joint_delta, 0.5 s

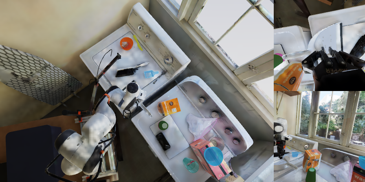R joints -2 -2 46 -142 1 142 27, 342 329 103, 1 1 -100, -27 96 1, 24. Camera 320 123 1345, 4 19 -98, 98 -20 1

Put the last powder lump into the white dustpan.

R537613539727393331557499
